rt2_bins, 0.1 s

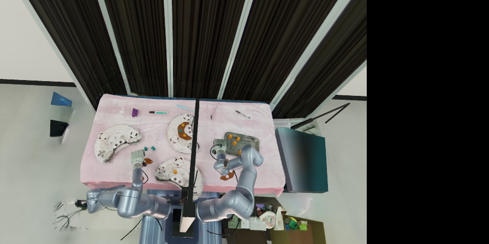R 435 -205 43, 0 37 -93, 100 -2 -1, 29, tips -20 94 119, -36 122 139, -40 79 98, -50 82 79, -68 78 74. L 330 267 58, 10 -32 -94, 96 29 1, 59, tips -9 82 127, 6 134 142, 15 78 86, 28 81 72, 46 79 68. Camera -146 24 1382, 51 0 -86, 4 -100 3

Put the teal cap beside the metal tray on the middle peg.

0 128 128 128 128 128 128 170 128 128 128 128 128 128 128 128 128 128 128 128 128 128 128 128 128 128 128 128 128 111 128 128 128 128 128 128 128 128 128 128 128 128 128 128 128
